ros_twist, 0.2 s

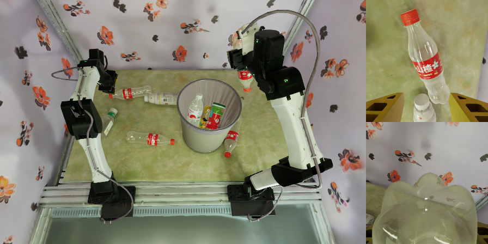R 373 -211 484, 94 9 -34, 18 -95 25, 55. L 507 335 152, 40 -9 -91, 90 -16 41, 43. Camera -180 -1 942, 51 -1 -86, -2 -100 0

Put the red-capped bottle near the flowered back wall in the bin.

right_twist: {linear: {x: -0.004, y: -0.003, z: 0.004}, angular: {x: 0.01, y: -0.01, z: 0.02}}
right_gripper: {position: 0.049}
left_twist: {linear: {x: -0.002, y: 0.096, z: -0.055}, angular: {x: -0.12, y: 0.07, z: 0.41}}
left_gripper: {position: 0.043}
